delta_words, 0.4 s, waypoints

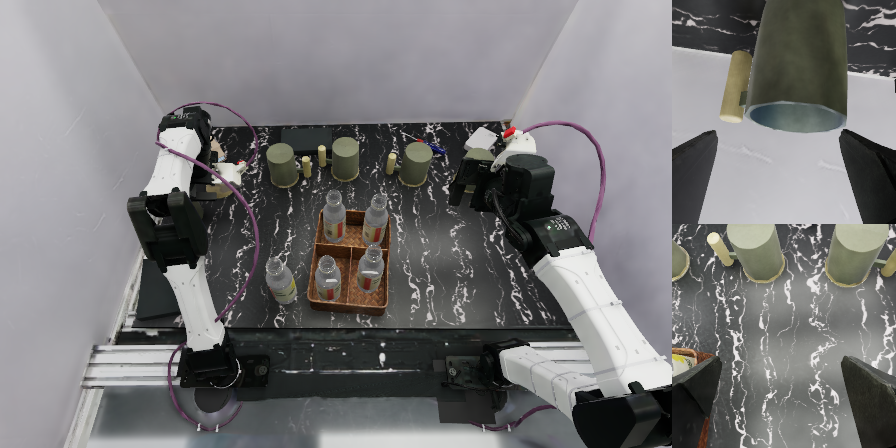R 296 595 439, -2 46 89, 100 9 -2, 90. L -411 723 540, -35 93 7, 13 12 -98, 90. Camera 853, -1 86 50, 100 1 0

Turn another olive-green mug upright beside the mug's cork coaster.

R right 0 L right 56 up 25 away 16 tipaway 16 ccw 8 tipright 21 open 1
